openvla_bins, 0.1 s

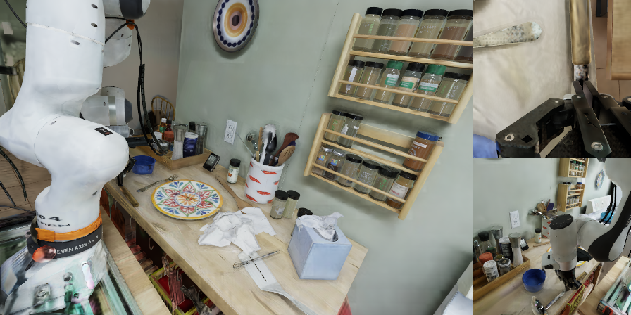R -453 91 897, -3 98 20, -72 12 -69, 8. Camera 521, 18 -91 -37

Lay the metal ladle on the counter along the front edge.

128 130 129 128 128 128 1
